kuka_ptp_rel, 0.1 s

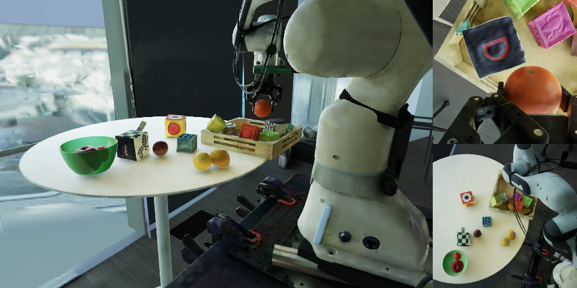R joints -38 31 -12 -101 10 130 -1, 430 -497 116, 0 2 -100, 80 60 2, 69. Camera -82 476 325, 58 -75 -31, -79 -61 0

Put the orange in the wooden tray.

PTP_REL {A1 0.00, A2 0.64, A3 0.02, A4 0.10, A5 0.26, A6 0.53, A7 -0.17}
GRIP(28.7)
